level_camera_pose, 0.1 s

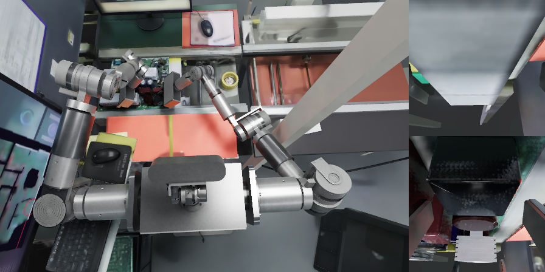R -243 1095 542, -65 76 -1, 4 2 -100, 58. L -444 1067 529, -61 79 -2, 4 0 -100, 80. Camera 1248, -1 96 29, 100 1 0
R439774385435576499504502400058 L389767382439579498504500400080

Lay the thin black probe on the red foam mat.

R440771386435576499504503400056 L390765383437578498504501400080
